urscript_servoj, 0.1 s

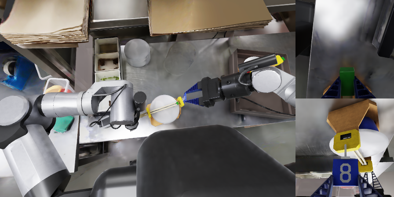R joints -33 -93 32 -119 -126 50 28, 315 -163 210, 10 63 -77, -99 13 -2, 37. L joints -80 54 -67 -128 85 91 -106, 257 98 143, -2 6 -100, 97 23 0, 20. Camera 136 33 819, 30 -3 -95, -11 -99 0
servoj([-0.5715, -1.6272, 0.5536, -2.0800, -2.1936, 0.8762, 0.4888]) # right
rq_move(164) # right
servoj([-1.4037, 0.9444, -1.1663, -2.2322, 1.4858, 1.5796, -1.8583]) # left
rq_move(206) # left

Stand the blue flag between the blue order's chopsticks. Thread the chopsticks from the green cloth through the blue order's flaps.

servoj([-0.5754, -1.6238, 0.5562, -2.0818, -2.1907, 0.8753, 0.4916]) # right
rq_move(195) # right
servoj([-1.4084, 0.9328, -1.1680, -2.2254, 1.4832, 1.5811, -1.8609]) # left
rq_move(255) # left
